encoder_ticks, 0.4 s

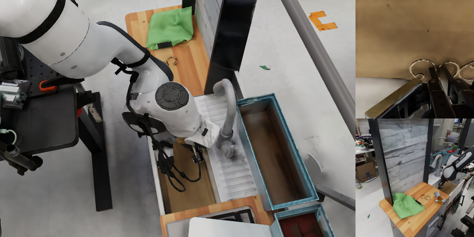R joints -27 89 6 -66 -7 166 -28, 646 -255 72, 20 -2 -98, -11 99 -4, 14. Camera 543 -573 941, 6 45 -89, 99 -16 -1
1735,3060,2118,1301,1974,3934,1725,14

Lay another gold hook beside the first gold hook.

1737,3079,2118,1326,1975,3930,1725,14
